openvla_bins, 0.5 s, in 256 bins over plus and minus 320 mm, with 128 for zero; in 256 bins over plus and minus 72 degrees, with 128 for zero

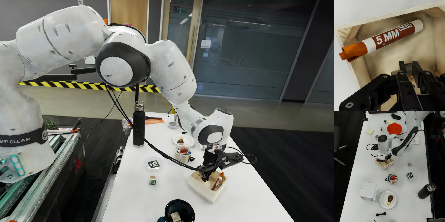R 182 318 768, -13 92 37, -83 10 -55, 16. Camera 615, 10 -92 -38

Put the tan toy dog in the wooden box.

125 132 130 128 128 129 0
